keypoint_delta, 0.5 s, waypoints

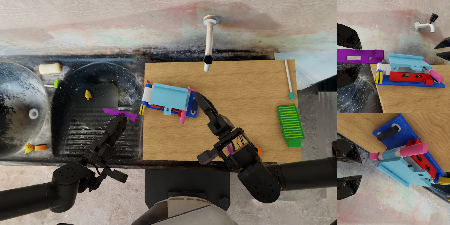R 48 741 149, -47 35 81, -49 -87 9, 23. L -240 757 76, 46 21 86, 2 97 -25, 28. Camera 890, -9 99 12, 100 9 0

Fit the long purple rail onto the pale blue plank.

R500500500502504499497496500 L658554477500419517501472493
